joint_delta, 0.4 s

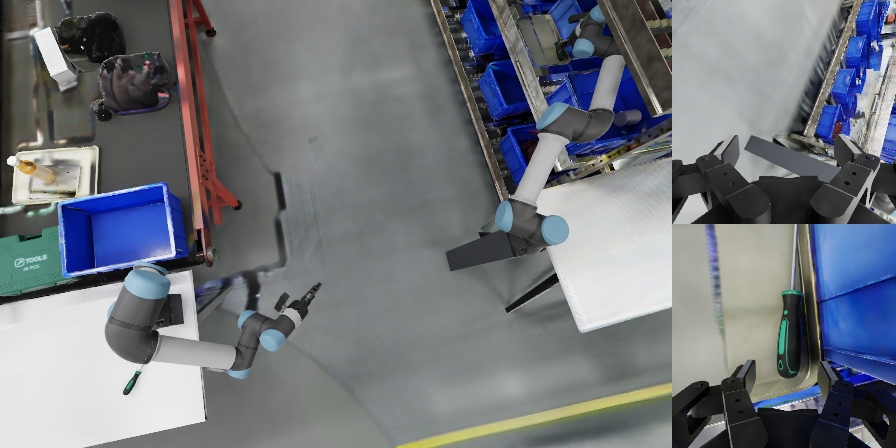R joints -213 -19 19 -105 -94 -30, 860 -1280 233, 19 -21 -96, -9 -98 20, 56. L joints 61 -60 104 -157 -44 -149, -47 129 273, 49 -59 -64, 41 -49 77, 85. Camera -89 52 1650, 21 -4 -98, -19 -98 0

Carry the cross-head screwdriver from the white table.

R504497503499497503501 L500500500500500500501
